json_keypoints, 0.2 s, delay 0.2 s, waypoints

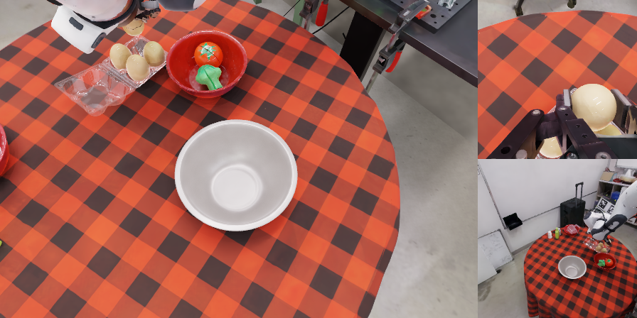R 550 -285 100, -38 -49 -79, -80 60 1, 44. Camera 786 261 599, -32 -32 -89, -73 69 1
{"arm": {"points": [595.0, -226.4, 194.7, 575.3, -304.3, 99.9, 524.2, -266.1, 100.7]}}

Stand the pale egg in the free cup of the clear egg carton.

{"arm": {"points": [596.7, -227.4, 195.5, 560.6, -293.8, 101.5, 541.9, -279.8, 101.8]}}
